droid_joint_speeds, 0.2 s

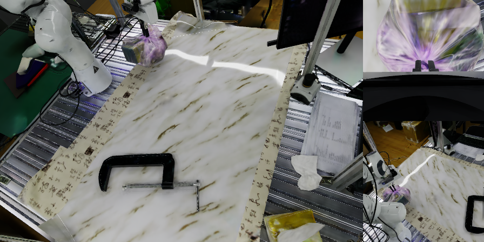R joints 36 -22 17 -163 1 133 27, 233 -209 162, -16 3 -99, 36 93 -3, 8. Camera -424 -864 772, 40 39 -83, 44 -88 -20

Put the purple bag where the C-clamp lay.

[0.24, 0.09, 0.20, 0.09, 0.12, -0.01, 0.12, 1.00]
